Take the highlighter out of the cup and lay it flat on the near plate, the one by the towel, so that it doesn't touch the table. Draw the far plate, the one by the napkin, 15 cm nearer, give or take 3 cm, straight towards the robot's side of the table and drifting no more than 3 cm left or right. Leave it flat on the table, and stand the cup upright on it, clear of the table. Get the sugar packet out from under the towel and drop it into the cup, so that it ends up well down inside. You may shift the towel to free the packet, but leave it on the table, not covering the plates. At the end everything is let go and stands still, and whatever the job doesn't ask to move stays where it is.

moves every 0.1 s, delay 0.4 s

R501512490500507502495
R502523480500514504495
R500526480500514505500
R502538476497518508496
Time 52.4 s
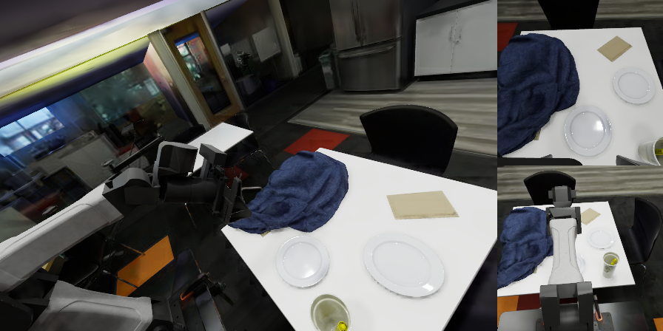C530 R461586342560569541555502416074

R508543475496522508495
R506538477495519507500
R507540474495521507496
R509543472495523506495
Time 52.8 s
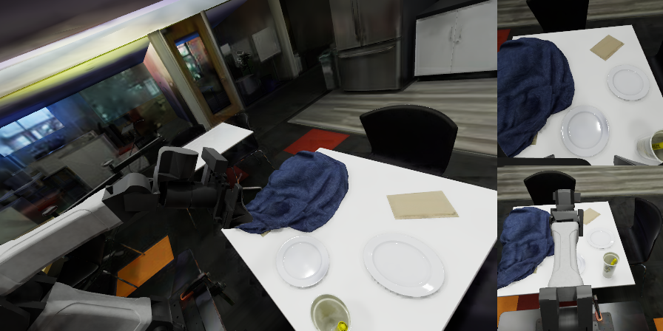C530 R462589339563568537546505411066

R510548467495527507495
R509550465494529507500
R509548464495530507492
R509546464495530506500
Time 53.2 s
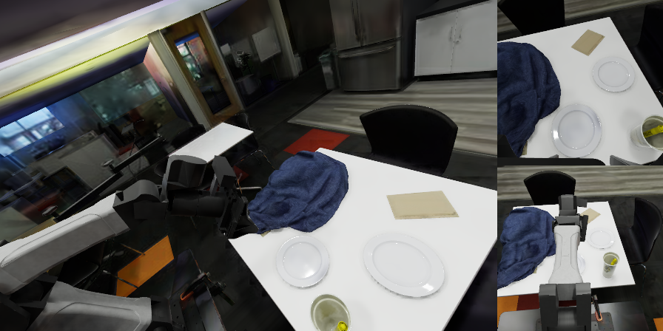C530 R466595333568569524528506404056

R508545463495531506492
R507545463495530505500
R510540465496530503492
R513535466497530502500
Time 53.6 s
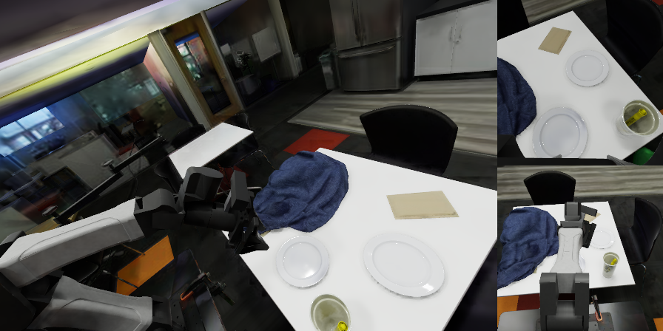C530 R471604324570571504501504400046

R511534467497530502492
R508533469497527502500
R507526474497523501500
R505522478497519501496
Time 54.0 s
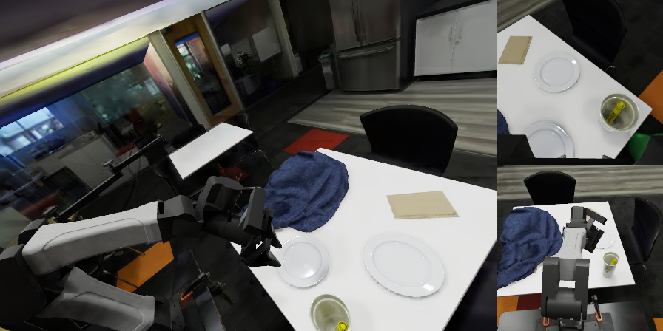C530 R476611317569571486477504403039

R504519482497516501495
R504516484498514500500
R504514486498512500500
R503514487498511501500
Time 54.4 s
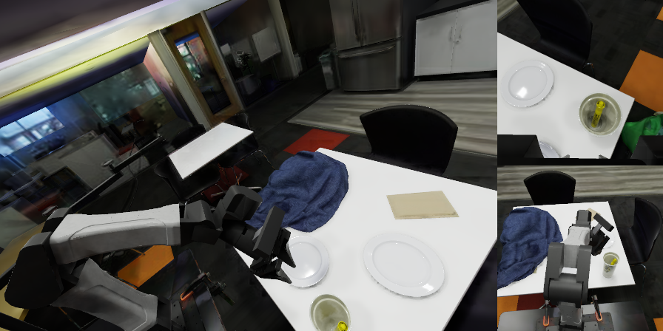C530 R479619309562572467452501412031

R503514489497510501500
R502513490497508502500
R501512490497507502500
R500512489498507502500
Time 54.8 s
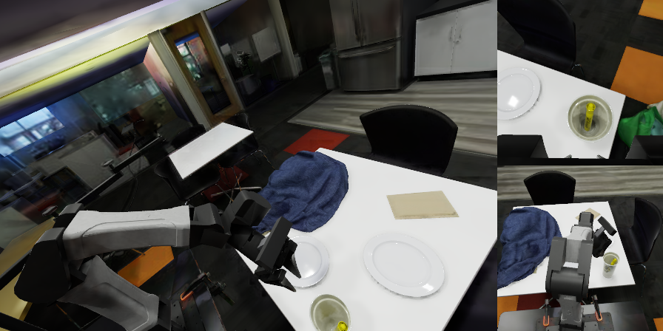C530 R480622306559571461443502418029

R499511491498506502500
R498511493498504503500
R498510494497503503500
R498510494497503503500
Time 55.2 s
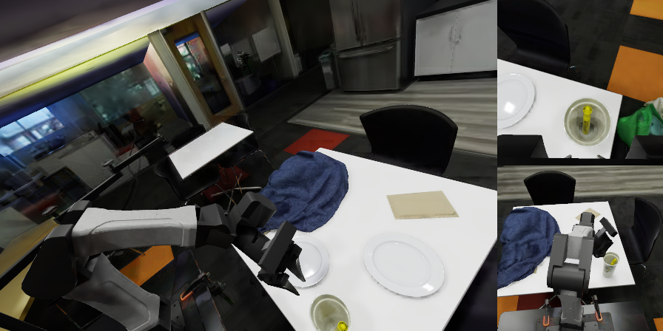C530 R481623304557570457438502421029

R497510494497503503500
R497510495497502503500
R497508496498502503500
R497505497
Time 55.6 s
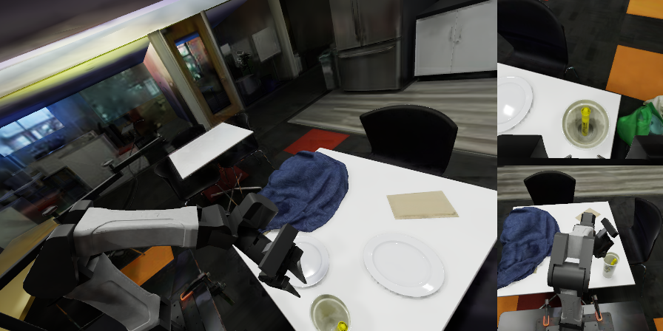C530 R481623304556570456436502423029

R499502498
hold
hold
hold
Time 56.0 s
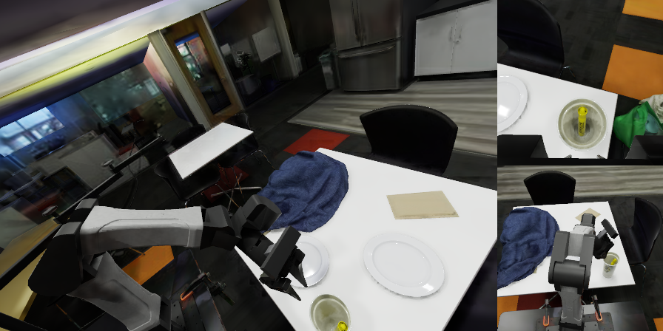C530 R481626303553571453435499424029

hold
R506511492500501501500
R513522484499502502500
R514525482499502503500
R515527485499500503500
R519523490500499501500
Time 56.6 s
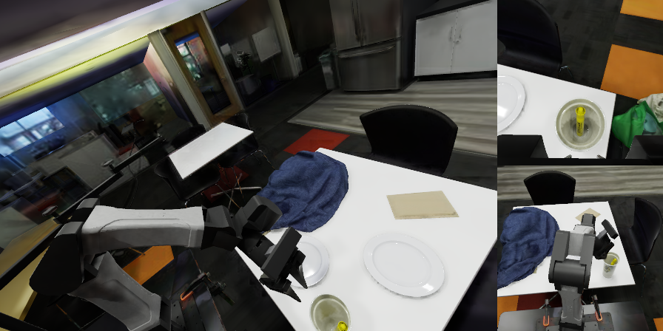C530 R481626302553571453434499425029

R519521492
R512516496501498501500
R509514499502497501500
R509513501502496500500
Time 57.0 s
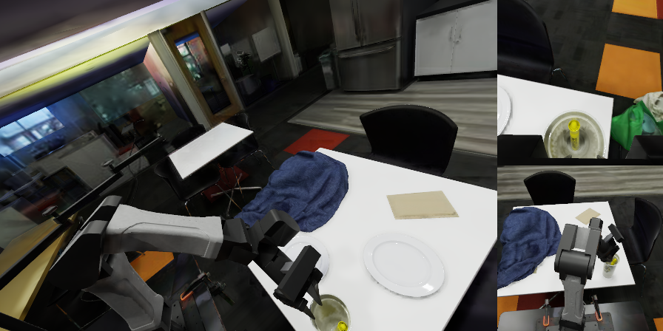C530 R486634295549570449430497429029

R508514501502496501500
R504512502502496502500
R504510503502496501500
R506508504502496500500
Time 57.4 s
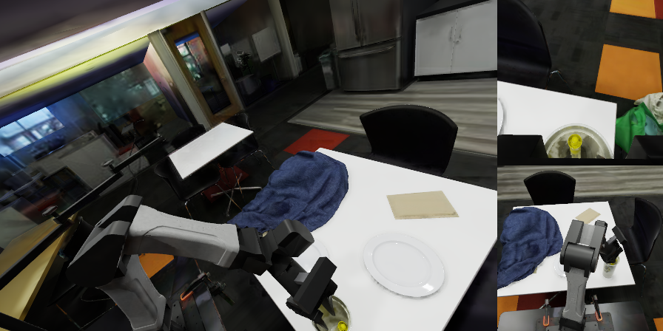C530 R491639292549570448429497430029

R505509503502496500500
R504511502502496501500
R504511502502496501500
R502510503501496501500
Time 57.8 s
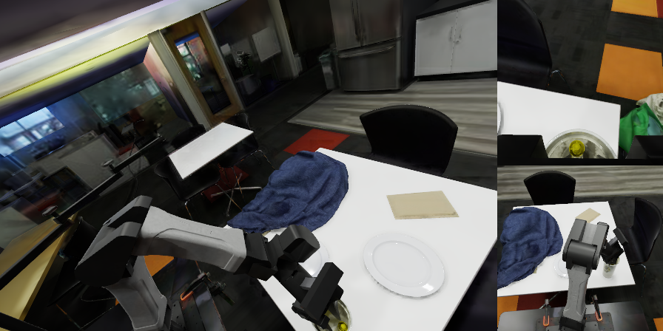C530 R493643291550570448429498429029

R501507504501496501500
R499505504501497501500
R498504504501497501500
R499504504502497501500
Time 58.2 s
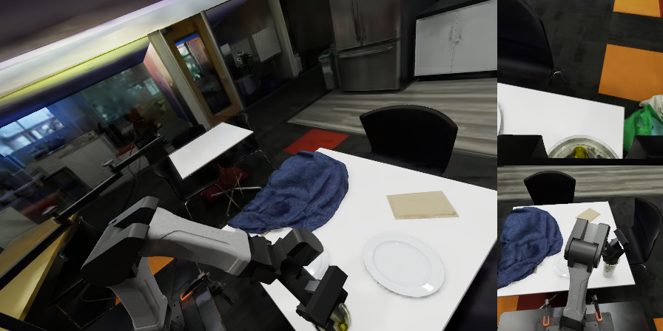C530 R494645291550570449429499429029

R499504504501497501500
R497505504501497502500
R496505502
R496504502
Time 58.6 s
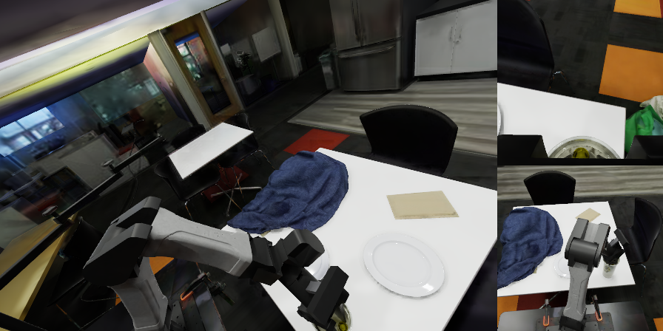C530 R495645291551569449430499429029

R496504501
R496503500
R496503500
R497502500
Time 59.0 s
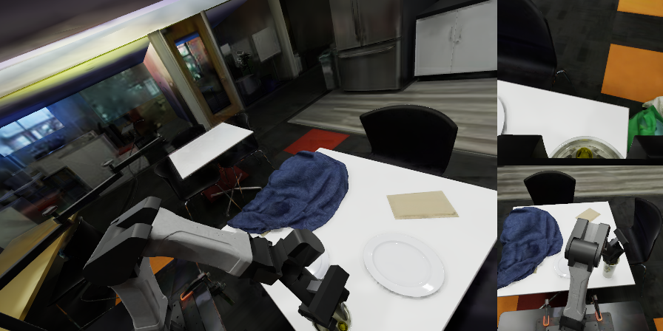C530 R495645292552570451431500427029

R498501500
hold
R499501500500500500495
R499501500500500500495
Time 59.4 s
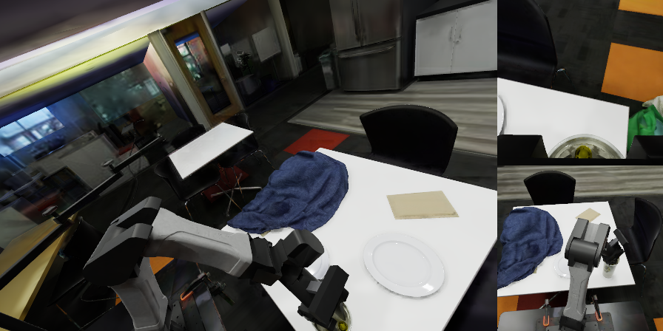C530 R495646292551571451432499427029

R500500500500500500490
R501499500500500500490
R501499500500500500491
R501499500500500500492
R501499500500500500495
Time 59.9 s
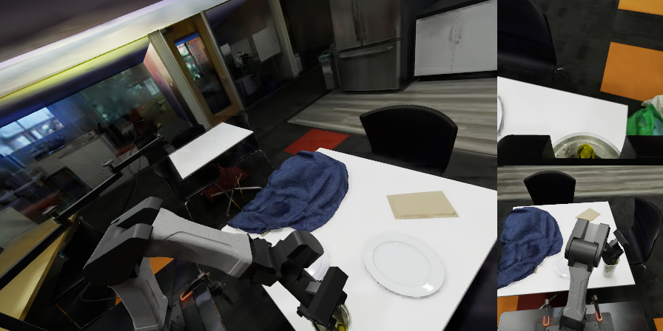C530 R494646292551571451432499427018

R501499500500500500493
R501499500500500500505
hold
hold
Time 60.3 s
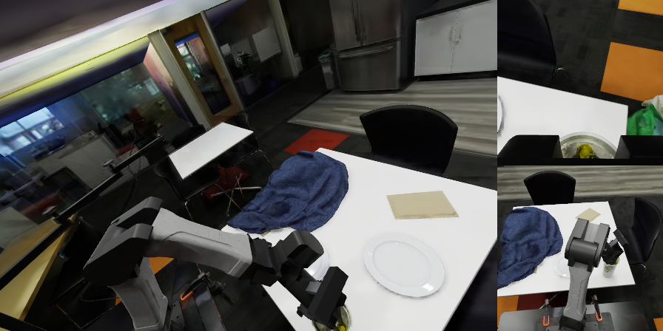C530 R494646292551571451432499427015

hold
hold
hold
hold
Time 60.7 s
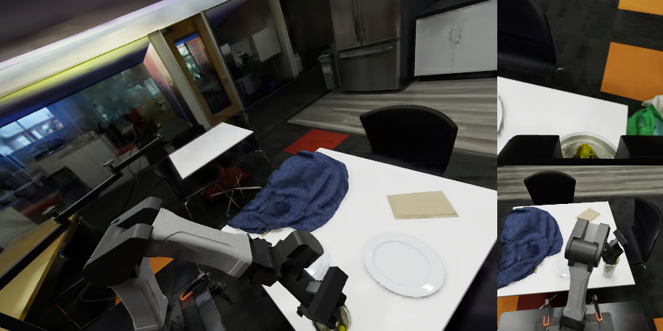C530 R494646292551571451432499427015

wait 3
R502499501
R502499501
R502499500
R502499500
R502499500
R511479498501501495500
R520458495501502490500
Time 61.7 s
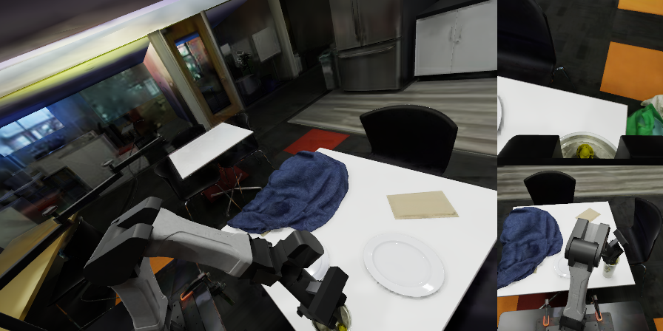C530 R494646292551571451432498427015

R521445496502502489500
R519436496502501489500
R516427498501500489500
R513424499501500490500
R510423500501500491500
R508422501501500491500
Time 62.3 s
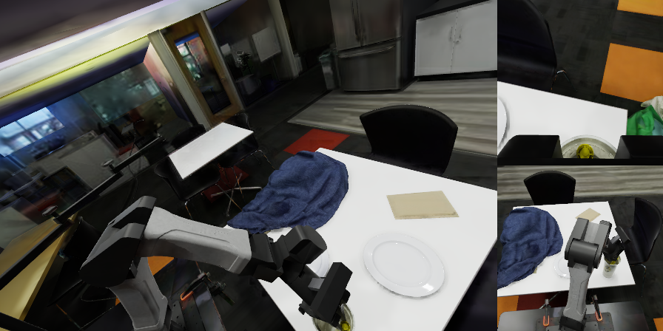C530 R497638291551570451431500428015

R505431504500499494500
R503439508499499496500
R500456511500496501500
R499468515500492504500
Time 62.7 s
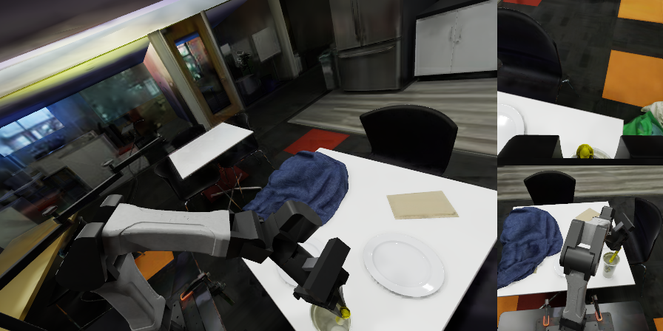C530 R499619291553570451431501427015

R499485523503487507500
R499499532506483510500
R498512539508481513500
R497516543509479515500
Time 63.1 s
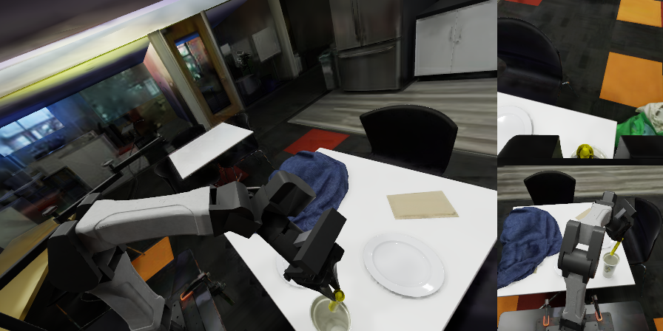C530 R498606293551572452434497425015

R497516543509479514500
R497515543509479513500
R495518543510479514500
R493520543510479514500
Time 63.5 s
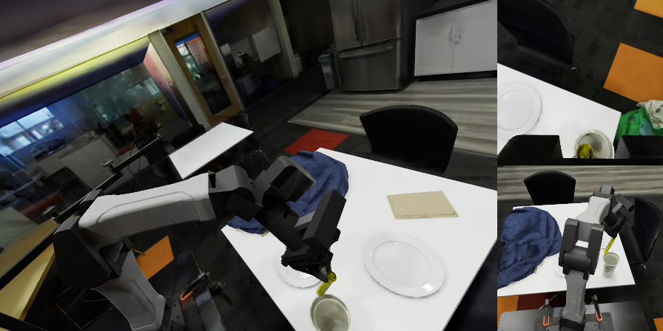C530 R497607301548580463445494416015

R492523542509481513500
R491524541506482512500
R492522538504484510500
R493524535503485509500
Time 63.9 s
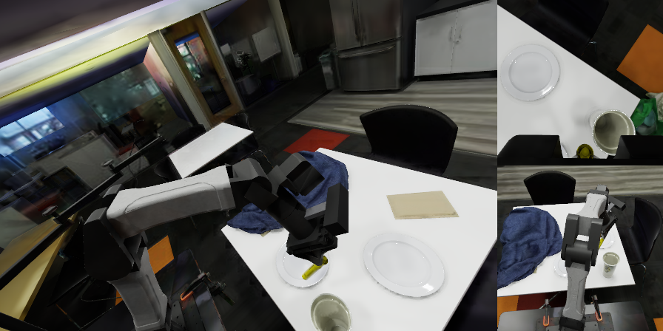C530 R496613313539590479465494407015

R493527533502486509500
R492529532501486509500
R494520523501490506500
R494520523501490506500
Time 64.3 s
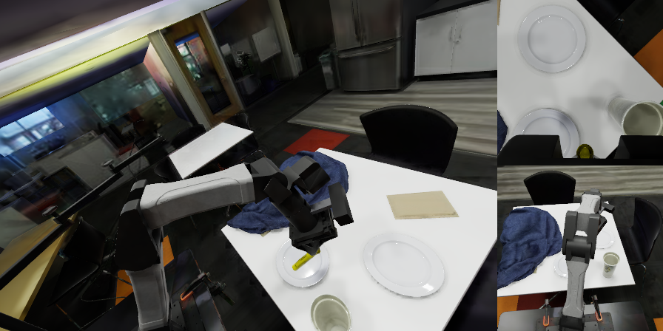C530 R493623326527596491484496401015

R495521524502489506500
R495528529502488507500
R493522522501490506500
R492522522501490507500
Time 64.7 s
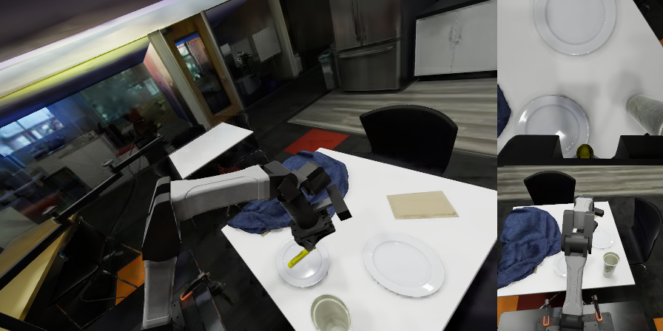C530 R491632333519598494495495400015

R494518520501491506500
R497519521502491506500
R493519520501491506500
R495515516501493504500
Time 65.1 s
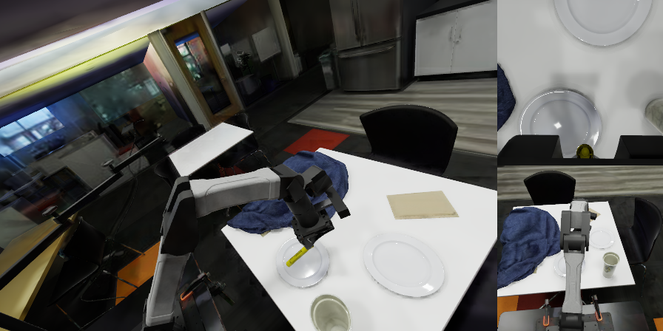C530 R489641341511599496507495400015

R495511513501494504500
R496508511501495503500
R497507510501496503500
R496508509501496503500
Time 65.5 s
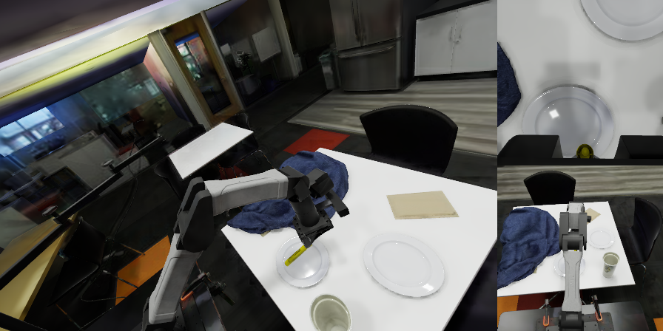C530 R488647346505600498516497401015

R496508509501496503500
R496508509501496503500
R496507509501496502500
R497505508501497501500
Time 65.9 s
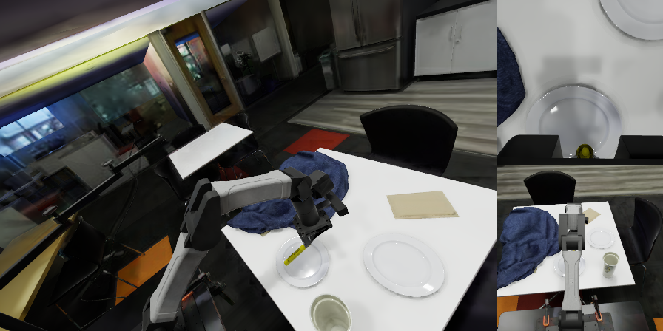C530 R487650349502600499519498402015

R497502506
R498501504
R499501503
R498501503
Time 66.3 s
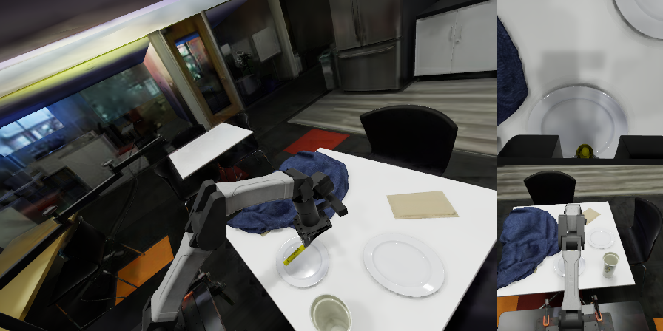C530 R487652350499600499522499402015

R498501503
R498500503
R499500502
hold
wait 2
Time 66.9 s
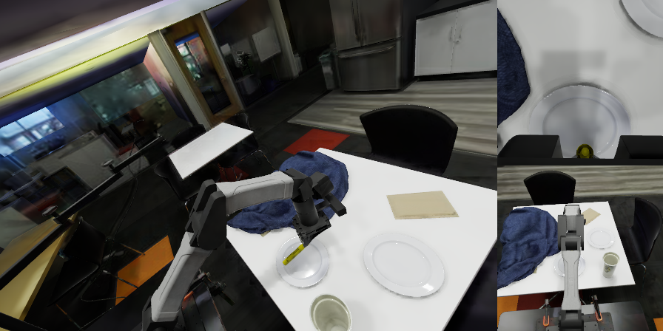C530 R486652351499600499523500403015

hold
R500512500
R500524500
R501530499
R497532497498500503500
R497529496498500503500
R503525498
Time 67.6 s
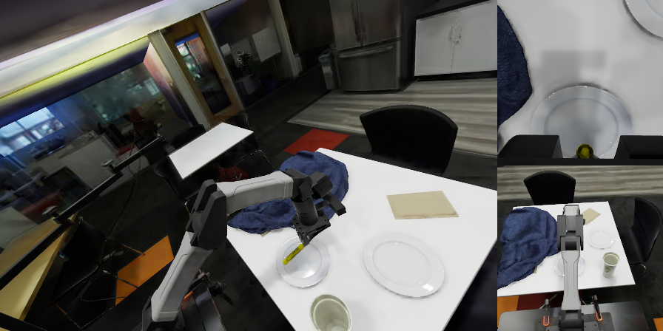C530 R487653352500600500524500403015

R508520501
R509517501
R509514500
R508512500
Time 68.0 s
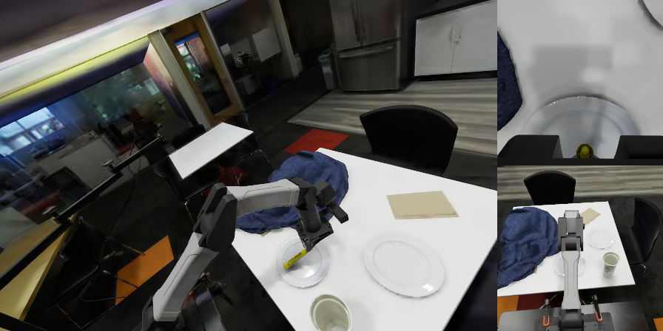C530 R486663352498600499524499403015

R508510500
R508510500
R508509500
R507508499
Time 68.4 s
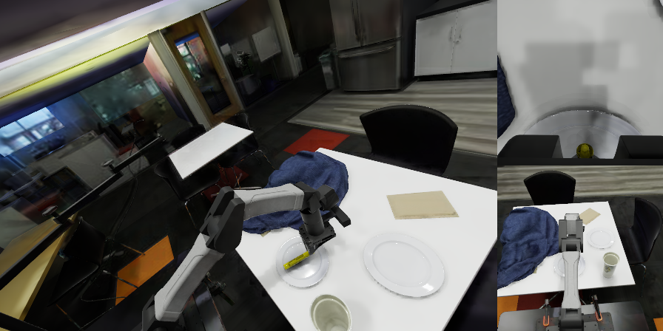C530 R488669352497600499524499403015

R506508499
R506506499500501498522
R505506499500501499522
R504505498500501499513
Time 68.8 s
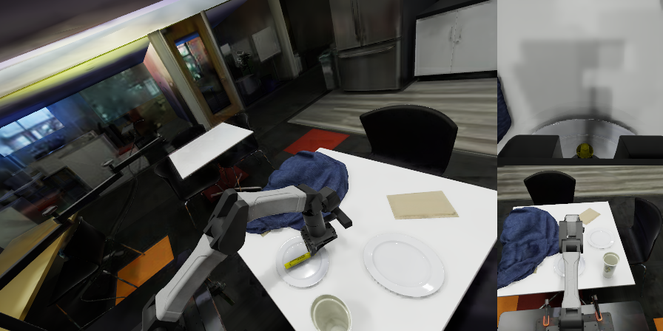C530 R488671353497600499524499403015

R503503497
R503501497
R503501497
R501501497
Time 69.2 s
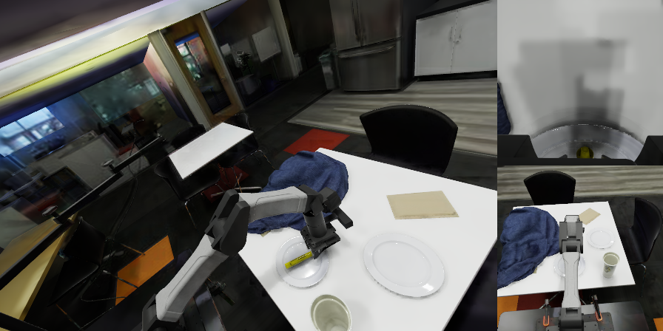C530 R489672353497600499524500403036

R501501497
R500501497
R500501497
R500501497
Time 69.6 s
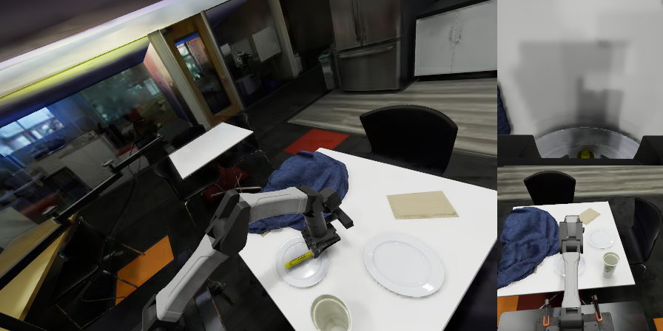C530 R490672354498600499524500403036

R499500497
R498500498
hold
hold
R501498501
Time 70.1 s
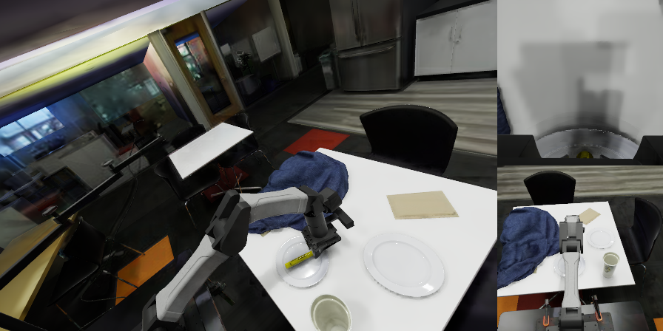C530 R490673353499600500524500403036

R501498501
R501498501
R501498501
R501498501
